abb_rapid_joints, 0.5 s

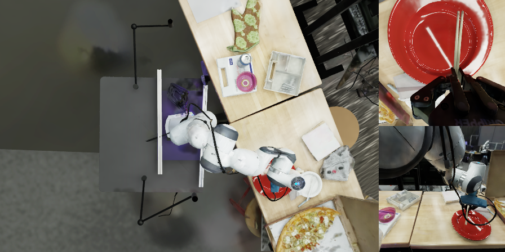R joints -62 9 37 -124 -4 137 -27, 522 -246 83, 10 1 -100, -6 100 0, 11. Camera -68 25 1988, 3 -1 -100, 100 1 3
MoveAbsJ [-62.2,9.0,36.6,-124.1,-3.6,137.2,-27.4], vmax, fine, tool0;
g_MoveTo 11.0;

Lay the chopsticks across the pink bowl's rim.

MoveAbsJ [-61.4,-1.2,40.1,-132.6,4.4,137.5,-29.0], vmax, fine, tool0;
g_MoveTo 0.0;
